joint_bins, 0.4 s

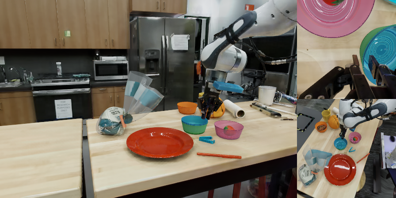R joints 2 -3 -17 -131 14 128 -9, 503 -91 61, 5 20 -98, 25 95 21, 24. Camera -63 645 373, 79 -57 -24, -59 -81 -1

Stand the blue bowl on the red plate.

128 128 128 128 128 128 128 71
